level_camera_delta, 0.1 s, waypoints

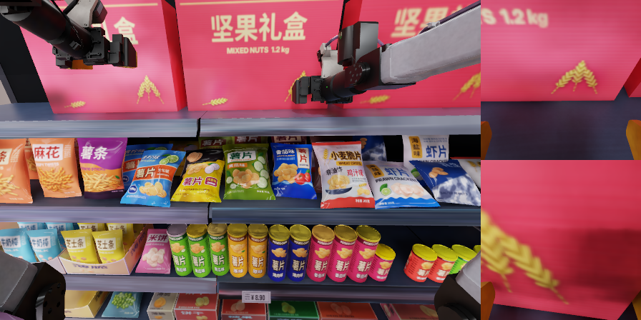R 212 68 615, -12 24 96, 99 1 12, 93. L -303 -21 523, 4 39 92, 100 -1 -4, 93. Camera 111, -1 40 92, 100 2 0

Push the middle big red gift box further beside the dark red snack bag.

R487500488500496500500 L500501500499500500500
